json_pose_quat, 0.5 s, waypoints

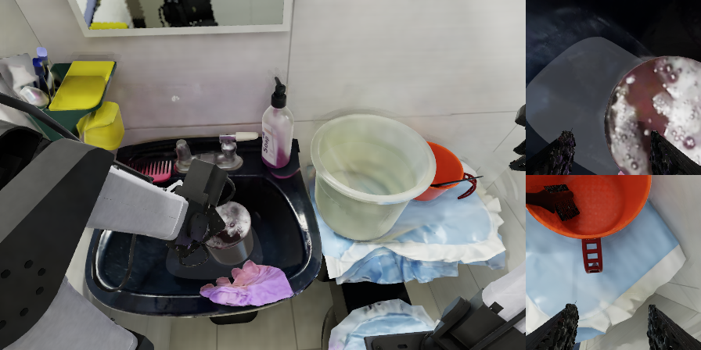R 332 -516 181, 36 31 -88, 78 -62 10, 46. L 271 158 75, 43 9 -90, 52 -84 17, 49. Camera -52 52 667, 61 -6 -79, -8 -100 1
{"right": {"position": [0.332, -0.516, 0.181], "rotation": [0.061, -0.867, -0.434, -0.237], "gripper": 0.046}, "left": {"position": [0.271, 0.158, 0.075], "rotation": [0.019, 0.931, 0.286, 0.227], "gripper": 0.049}}

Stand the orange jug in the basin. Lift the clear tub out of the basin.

{"right": {"position": [0.328, -0.512, 0.161], "rotation": [0.114, -0.852, -0.469, -0.201]}, "left": {"rotation": [0.018, 0.931, 0.287, 0.227], "gripper": 0.050}}
